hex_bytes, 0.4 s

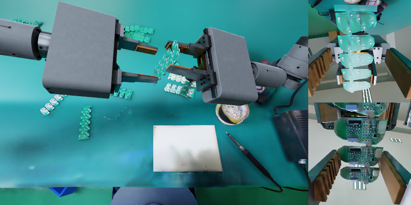R 34 193 168, -94 -34 -7, 2 14 -99, 36. L -6 217 174, 94 34 6, -1 -14 99, 52. Base. Head 0 66. Camera 482, 0 91 41, 100 0 0

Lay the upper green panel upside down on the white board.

93A8C66E9792AF28358E792C8526B184D95582C3BE801800803800800
